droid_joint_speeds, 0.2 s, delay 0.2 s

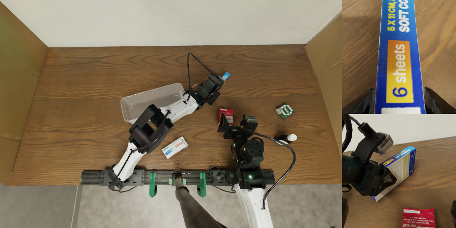R joints 4 11 5 -6 1 9, 251 -240 171, 97 4 -22, 0 -99 -17, 94. L joints -47 132 97 -8 -1 -2, 421 -186 66, 51 -50 -70, -70 -72 0, 43. Camera 42 19 838, 32 1 -95, 0 -100 -1

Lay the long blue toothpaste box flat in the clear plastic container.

[-0.07, 0.32, 0.24, -0.11, -0.18, 0.13, 0.05, 0.00, -0.40, -0.10, -0.05, -0.05, 0.21, 0.66]
